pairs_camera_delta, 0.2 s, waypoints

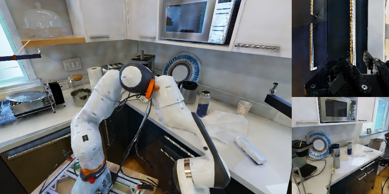R 283 373 734, 38 4 92, 37 -92 -11, 36. Camera 626, 0 -88 -47

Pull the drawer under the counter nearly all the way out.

position x=+2 y=+0 z=+7 rotation rx=+0.0 ry=-0.1 rz=+0.0 grip=+1
